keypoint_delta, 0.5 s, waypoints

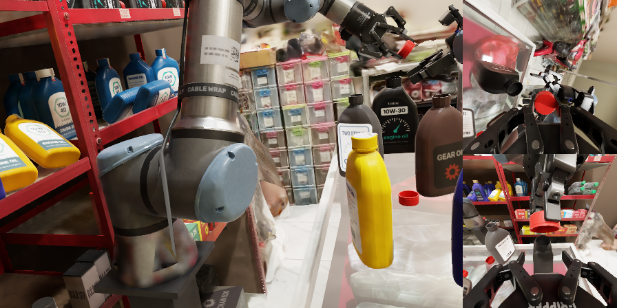R 443 183 1084, -83 48 28, 32 0 95, 85. L 433 104 1088, 73 64 -24, 68 -73 11, 47. Camera 380, -4 28 96, 99 16 0

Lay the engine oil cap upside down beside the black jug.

R508467497498494508495494498 L492518504506447471555446501
